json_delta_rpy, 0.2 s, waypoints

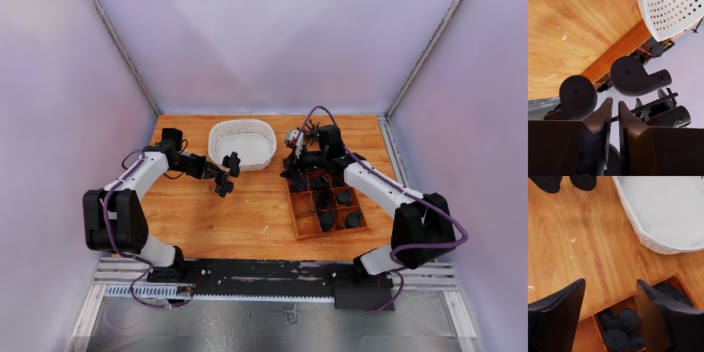R 328 -53 172, 25 86 -45, 96 -27 2, 54. L 317 175 152, 28 -63 -73, 79 -27 54, 3. Camera -110 -2 853, 51 3 -86, 2 -100 -2

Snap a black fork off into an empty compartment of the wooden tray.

{"right": {"position": {"x": -46.8, "y": 51.6, "z": -2.2}, "rotation": {"roll": 4.0, "pitch": -1.5, "yaw": 3.9}, "grip": 0.61}, "left": {"position": {"x": -2.5, "y": -40.9, "z": 8.4}, "rotation": {"roll": -28.8, "pitch": 13.9, "yaw": -0.7}, "grip": 0.00}}
